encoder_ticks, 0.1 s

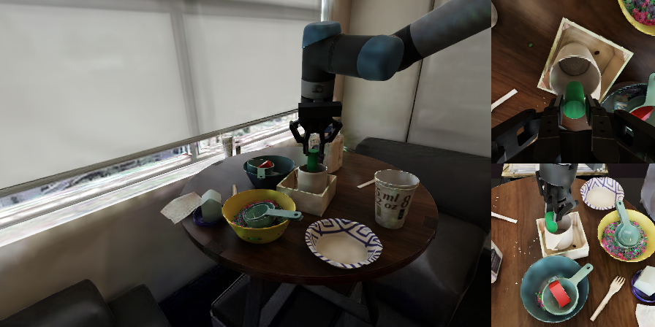R joints -183 -67 93 -125 -99 -131, 658 56 157, 14 -17 -98, 80 61 0, 26. Camera 307 622 393, 69 -62 -38, -69 -72 -7
-38,1289,3108,628,916,555,26

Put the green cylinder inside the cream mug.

-36,1316,3132,580,916,556,0
